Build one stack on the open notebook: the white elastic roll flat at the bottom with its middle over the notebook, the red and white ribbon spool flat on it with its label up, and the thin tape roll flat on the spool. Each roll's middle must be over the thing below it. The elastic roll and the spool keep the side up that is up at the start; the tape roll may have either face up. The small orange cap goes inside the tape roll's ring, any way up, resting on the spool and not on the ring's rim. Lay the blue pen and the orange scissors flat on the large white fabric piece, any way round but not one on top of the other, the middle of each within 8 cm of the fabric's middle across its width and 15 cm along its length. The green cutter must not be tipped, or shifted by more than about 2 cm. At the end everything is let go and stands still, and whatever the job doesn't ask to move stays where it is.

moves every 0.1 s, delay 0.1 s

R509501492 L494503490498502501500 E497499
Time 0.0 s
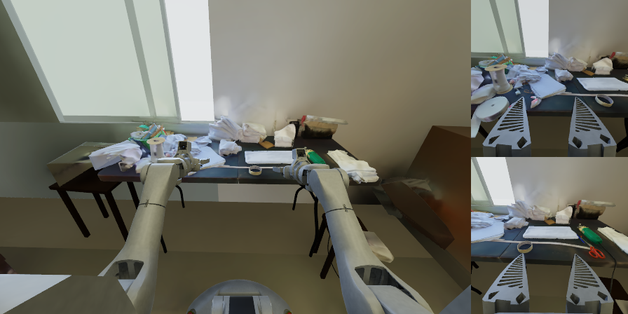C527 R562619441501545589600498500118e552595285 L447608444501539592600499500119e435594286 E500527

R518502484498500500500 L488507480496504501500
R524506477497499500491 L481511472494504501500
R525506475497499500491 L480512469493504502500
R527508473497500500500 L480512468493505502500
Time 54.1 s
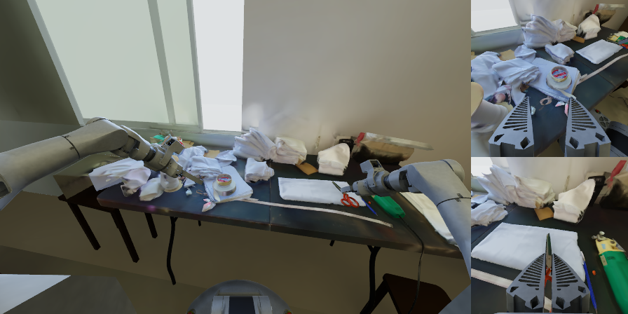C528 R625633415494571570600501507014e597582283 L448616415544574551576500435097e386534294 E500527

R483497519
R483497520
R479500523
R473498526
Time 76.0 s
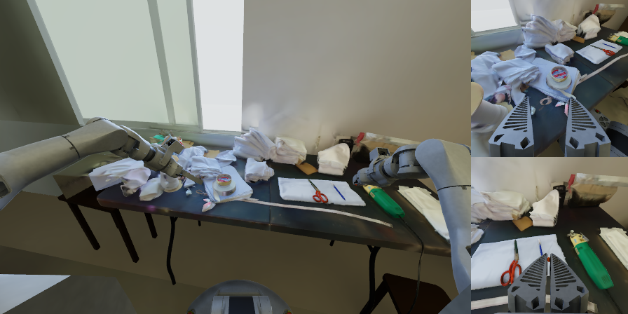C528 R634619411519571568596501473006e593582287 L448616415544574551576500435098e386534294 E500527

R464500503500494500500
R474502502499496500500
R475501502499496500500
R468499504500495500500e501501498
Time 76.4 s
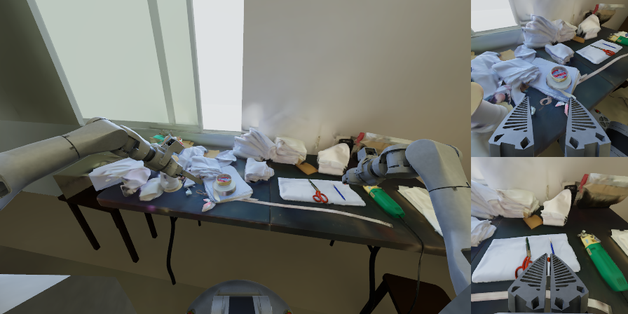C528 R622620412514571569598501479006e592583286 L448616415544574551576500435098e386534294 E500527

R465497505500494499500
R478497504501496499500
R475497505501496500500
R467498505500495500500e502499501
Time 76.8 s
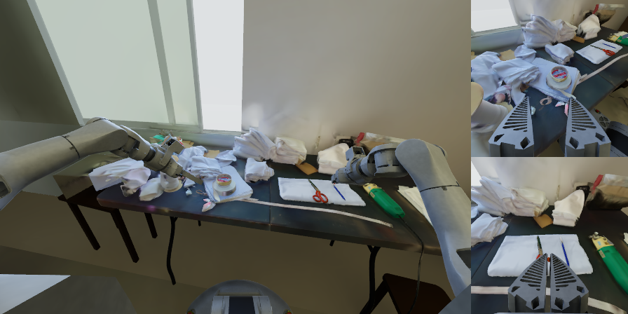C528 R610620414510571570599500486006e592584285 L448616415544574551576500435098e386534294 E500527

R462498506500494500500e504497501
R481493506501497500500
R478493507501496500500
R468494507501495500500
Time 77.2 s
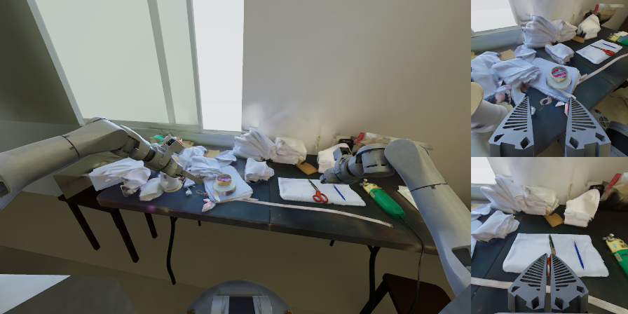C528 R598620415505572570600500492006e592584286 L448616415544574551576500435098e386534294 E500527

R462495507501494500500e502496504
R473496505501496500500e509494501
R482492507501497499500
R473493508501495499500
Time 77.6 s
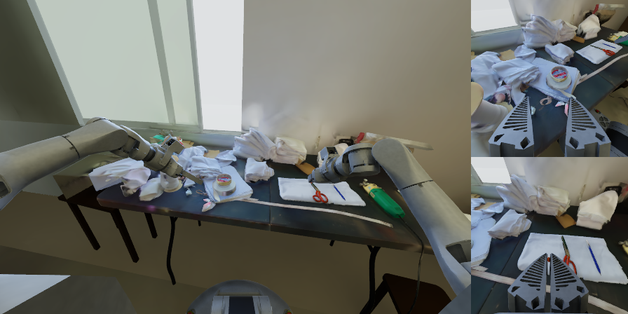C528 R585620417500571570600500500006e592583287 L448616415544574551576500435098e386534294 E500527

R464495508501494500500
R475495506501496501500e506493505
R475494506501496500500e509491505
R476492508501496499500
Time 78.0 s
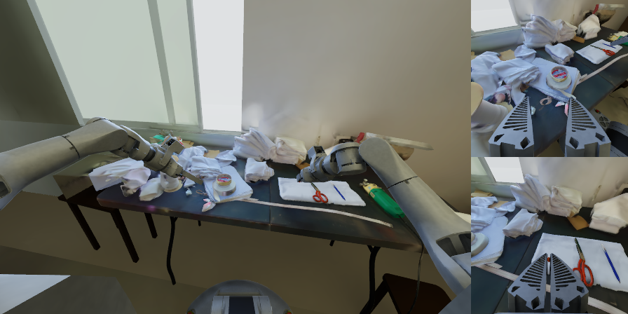C528 R572621418494572570600501507006e591582289 L448616415544574551576500435098e386534294 E500527

R468492509501495500500
R476493507501496500500
R475495507501496500500e504491508
R469496507501495500500e504490510
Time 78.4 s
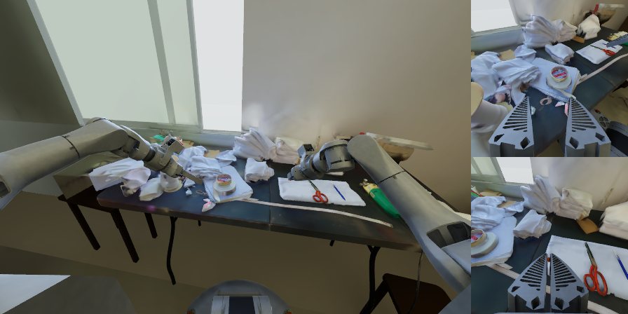C528 R560620420490572569599501514006e590580292 L448616415544574551576500435098e386534294 E500527

R471491510501496500500
R479491508501497500500
R474493507501496500500
R468496506501495500500e497491512
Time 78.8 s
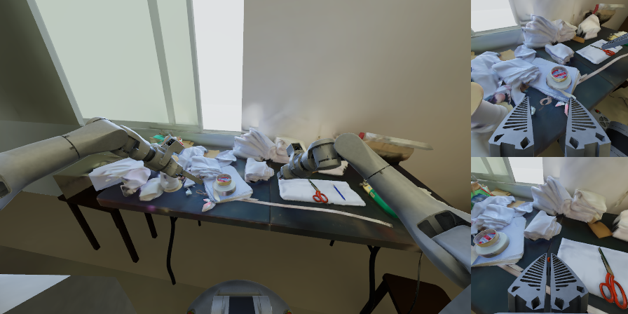C528 R549620422486571569598501520007e589578295 L448616415544574551576500435098e386534294 E500527

R463495507501494500500e496490514
R479490509501496500500
R476491509501496500500
R469495508501495500500
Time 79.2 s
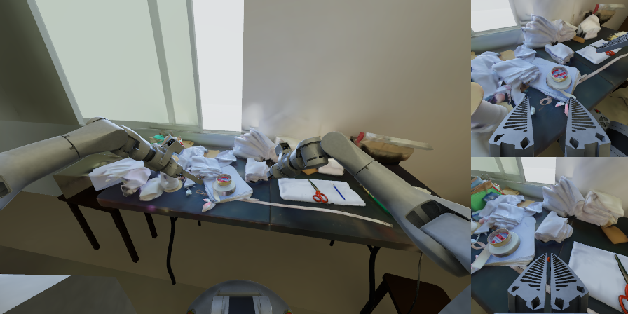C528 R537620423481571567596500526007e587576299 L448616415544574551576500435098e386534294 E500527

R462495508501494500500
R475494507501496500500
R474493508501496501500e494490512
R469495510501496500500e491489514
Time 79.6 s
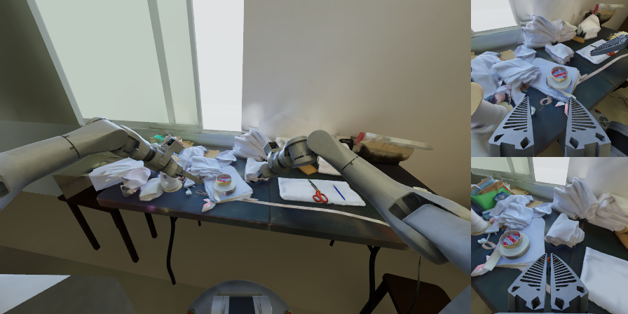C528 R524620425477572566594500533007e581574303 L448616415544574551576500435098e386534294 E500527

R467491512501496501500
R464490512501495501500
R464493512501495500500
R469492511501496500500
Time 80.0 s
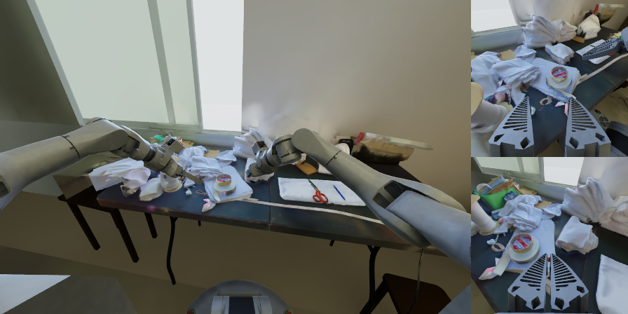C528 R511621428472572564592501539007e576571308 L448616415544574551576500435098e386534294 E500527

R469492512501496500500
R466494514502496500500
R473493512502497501500
R472493512501496501500
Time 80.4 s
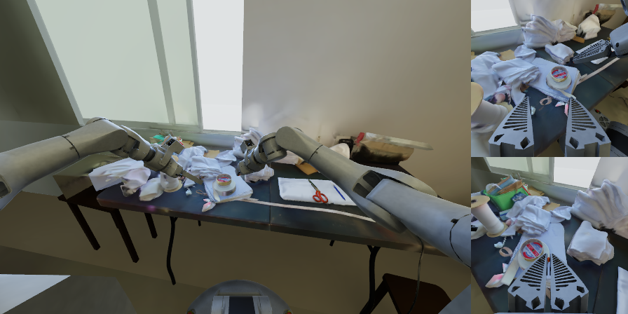C528 R498621431469572563590500544007e568567312 L448616415544574551576500435098e386534294 E500527

R469495513501496500500
R475492511
R475493511501497500500
R472497512501496500500
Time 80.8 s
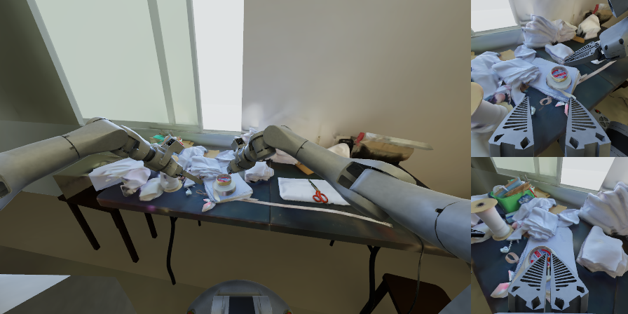C528 R488621434466571561588501548007e560564315 L448616415544574551576500435098e386534294 E500527

R479494510
R487502507
R492512505
R493512504500499500500
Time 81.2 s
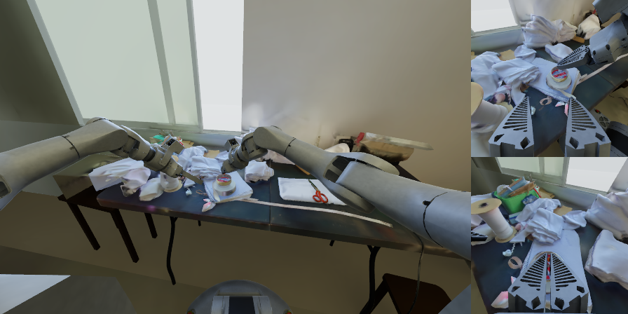C528 R481623437464571561586501550007e554561317 L448616415544574551576500435098e386534294 E500527

R496510503
R499507503
R500506503
R500507501
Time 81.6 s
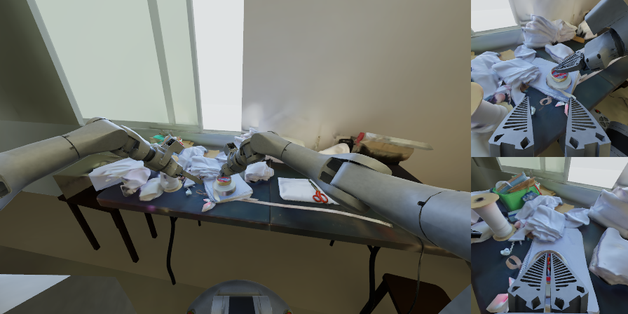C528 R480628438464571560586501551007e551561316 L448616415544574551576500435098e386534294 E500527

R500507500
R500505500
R500505500
R500507500
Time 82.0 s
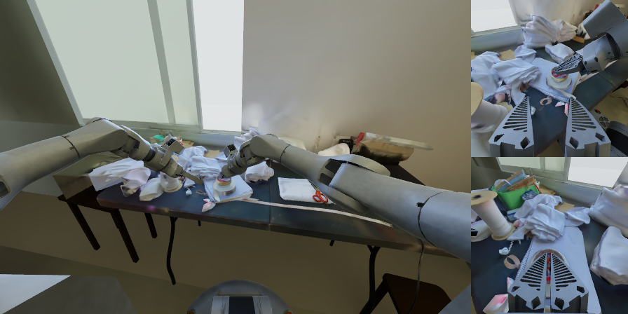C528 R480630438464571560586501551007e551562316 L448616415544574551576500435098e386534294 E500527

R500507500
R500503500500500500514
R500501500501499500511
R500500500501499499506
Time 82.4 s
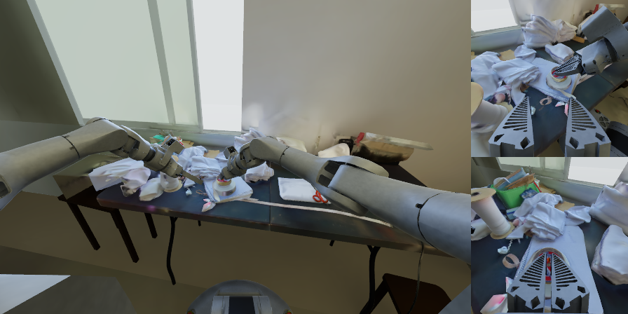C528 R479632438463571560586501551014e551562316 L448616415544574551576500435098e386534294 E500527

Re497501499
hold
R499502498
hold
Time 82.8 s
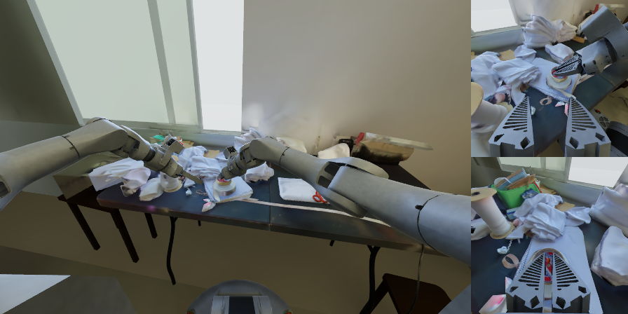C528 R479631438464571561586500552016e550563315 L448616415544574551576500435098e386534294 E500527

hold
hold
hold
R501490499
R502480497
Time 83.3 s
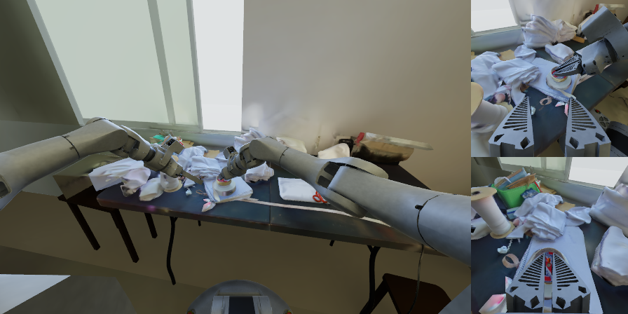C528 R479631438464571560585500552016e551563315 L448616415544574551576500435098e386534294 E500527

R504471495500501501506
R506466493500501501506
R511468484500500500540
R516472476500500499540
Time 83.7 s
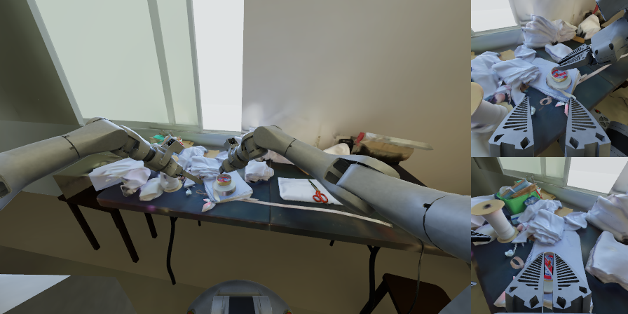C528 R481619435463570561586501551029e555562316 L448616415544574551576500435098e386534294 E500527

R517480476500500499540
R514486479499500500529
R508494488499500500517
R503500496500500499506
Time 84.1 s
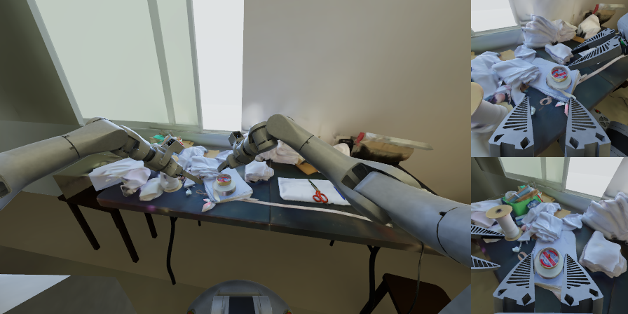C528 R486610427463571561586500551080e562565315 L448616415544574551576500435098e386534294 E500527

hold
hold
hold
hold
hold
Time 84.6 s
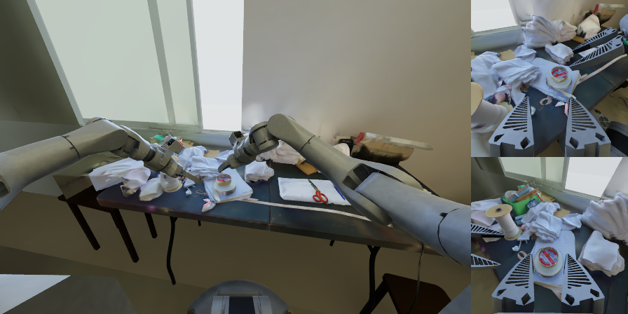C528 R487610427464571561586500551082e563565314 L448616415544574551576500435098e386534294 E500527

hold
hold
hold
hold
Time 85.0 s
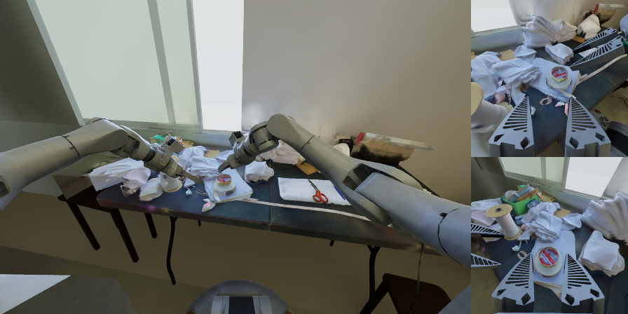C528 R487610427464571561586500551082e563565314 L448616415544574551576500435098e386534294 E500527

hold
hold
hold
hold
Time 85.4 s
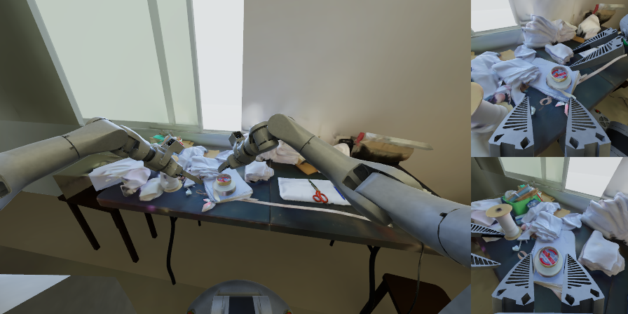C528 R487610426464571561586500551082e563565314 L448616415544574551576500435098e386534294 E500527

hold
hold
hold
hold
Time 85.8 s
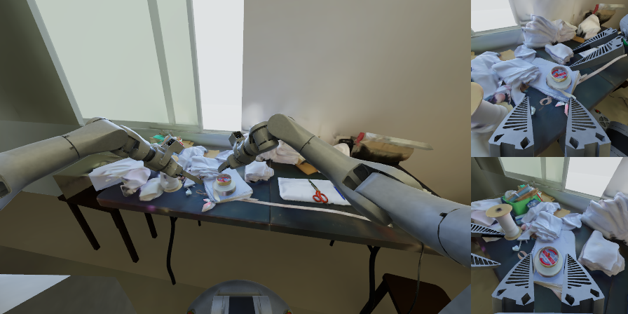C528 R487610426464571561586500551082e563565314 L448616415544574551576500435098e386534294 E500527

done
